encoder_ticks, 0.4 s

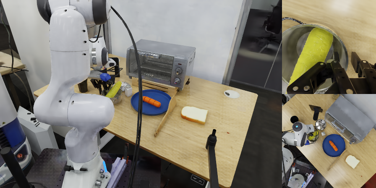R joints 1 15 6 -134 -5 150 21, 512 71 41, 0 0 -100, 18 98 0, 29. Camera -505 -272 736, 82 9 -56, 11 -99 0
2060,2218,2120,521,1993,3757,2283,29

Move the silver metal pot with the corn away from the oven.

2060,2213,2120,518,1994,3756,2282,29
